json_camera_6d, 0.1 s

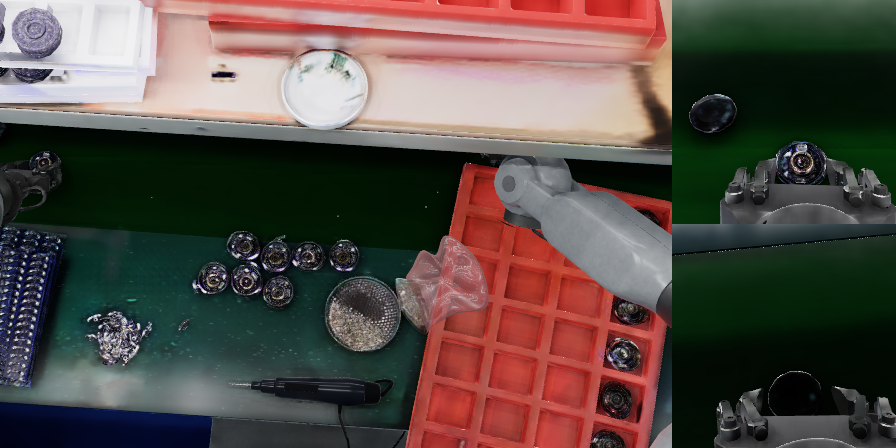R 295 -135 1404, 9 -27 96, 99 16 -5, 69. L -488 -99 1399, 4 -32 95, 100 6 -3, 51. Camera 1324, 0 -28 -96
{"right": {"position": [0.295, -0.135, 1.404], "rotation": [0.138, -0.950, -0.279, 0.986, 0.158, -0.050], "gripper": 0.069}, "left": {"position": [-0.488, -0.099, 1.399], "rotation": [0.051, -0.946, -0.321, 0.998, 0.062, -0.025], "gripper": 0.051}}

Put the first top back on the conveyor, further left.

{"right": {"position": [0.293, -0.133, 1.409], "rotation": [0.135, -0.953, -0.273, 0.987, 0.155, -0.051], "gripper": 0.070}, "left": {"position": [-0.491, -0.100, 1.399], "rotation": [0.054, -0.945, -0.323, 0.998, 0.064, -0.021], "gripper": 0.010}}
